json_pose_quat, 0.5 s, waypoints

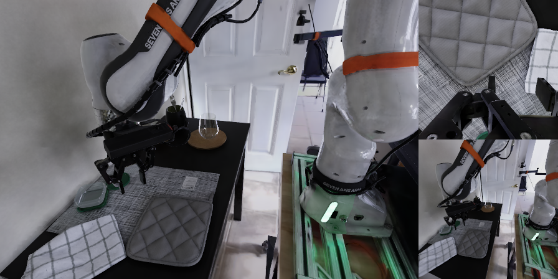R 502 179 154, 1 11 -99, 53 84 10, 49. Camera 177 491 536, 28 -80 -54, -95 -30 -5
{"arm": {"position": [0.502, 0.179, 0.154], "rotation": [0.010, -0.273, -0.960, -0.057], "gripper": 0.049}}

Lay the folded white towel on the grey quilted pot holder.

{"arm": {"position": [0.575, 0.244, 0.059], "rotation": [-0.024, -0.338, -0.939, -0.065], "gripper": 0.050}}
